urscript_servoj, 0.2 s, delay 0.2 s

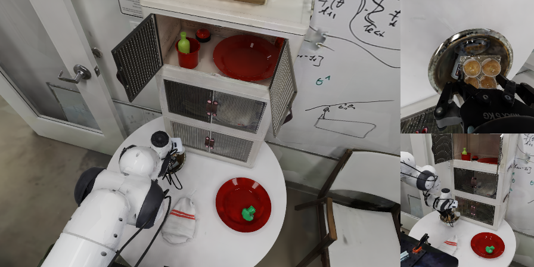R joints -1 91 10 -64 -4 171 20, 709 106 65, 27 14 -95, 29 93 22, 87. Camera 162 -232 1224, 52 14 -84, 27 -96 0
servoj([-0.0130, 1.5812, 0.1704, -1.1212, -0.0652, 2.9798, 0.3470])
rq_move(0)

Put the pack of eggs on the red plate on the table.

servoj([-0.0120, 1.5864, 0.1702, -1.1129, -0.0648, 2.9788, 0.3481])
